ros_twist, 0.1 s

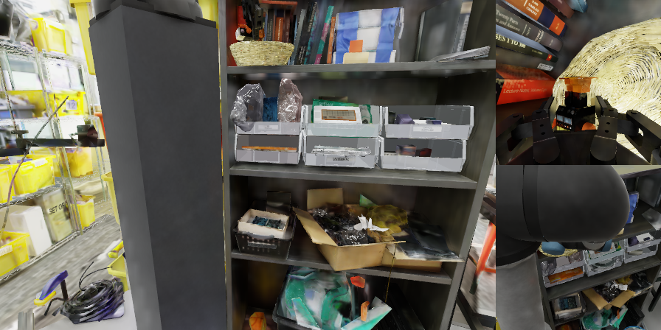R 497 262 117, 41 33 -85, -31 -82 -48, 47. Camera -192 -392 -101, 69 67 -28, 70 -71 0

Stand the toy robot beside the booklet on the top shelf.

twist: {linear: {x: -0.015, y: -0.258, z: 0.028}, angular: {x: 0.75, y: -0.18, z: -0.73}}
gripper: {position: 0.007}
